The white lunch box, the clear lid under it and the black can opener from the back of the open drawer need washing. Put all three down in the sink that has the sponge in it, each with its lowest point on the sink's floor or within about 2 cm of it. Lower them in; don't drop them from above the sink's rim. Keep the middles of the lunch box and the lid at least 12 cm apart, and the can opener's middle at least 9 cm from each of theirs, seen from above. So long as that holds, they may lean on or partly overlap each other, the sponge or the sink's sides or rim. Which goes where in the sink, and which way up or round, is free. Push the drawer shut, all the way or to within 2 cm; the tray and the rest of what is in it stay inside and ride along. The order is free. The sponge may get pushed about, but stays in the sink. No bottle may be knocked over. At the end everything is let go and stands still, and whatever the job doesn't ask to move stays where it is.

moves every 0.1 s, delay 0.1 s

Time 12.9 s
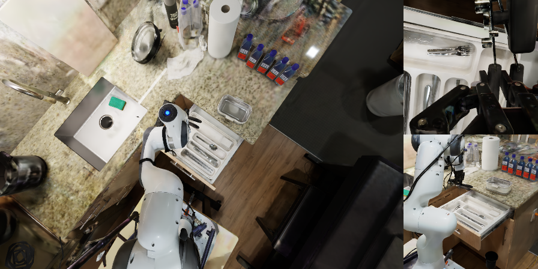C584 R469720295505599510535489593019e469605180

R412483485498471501490
R413485480498471501490
R415487476498471500490
R417488474499471499490
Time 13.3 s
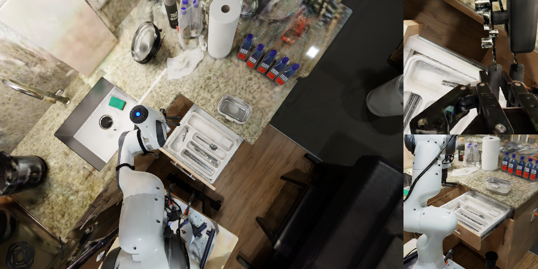C584 R440718292500600510509490599018e462604180

R418488473499471499490
R418488474499471499490
R418488475499471499490
R418489477499471499490
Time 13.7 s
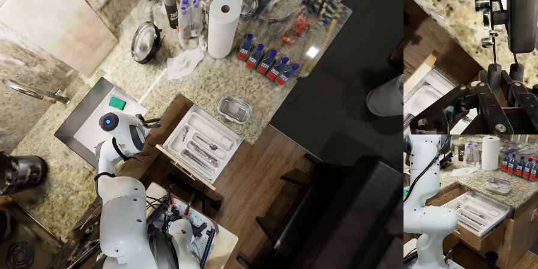C584 R412718285498600509481491598018e456604179

R417490479499471499490
R415491483499471500490
R414493486499471500490
R413494488499471500490
